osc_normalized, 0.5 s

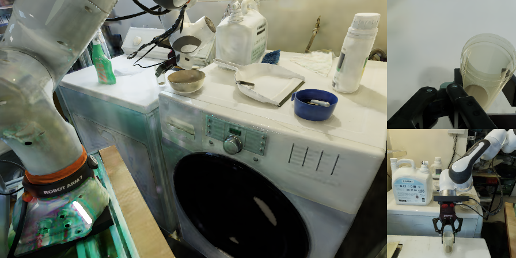R 448 487 -11, -38 69 -62, 88 47 -2, 44. Camera 87 -485 347, 38 74 -56, 86 -50 -7

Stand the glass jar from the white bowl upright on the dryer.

[-0.001, -0.004, -0.036, 0.000, 0.000, -0.004, 0.91]
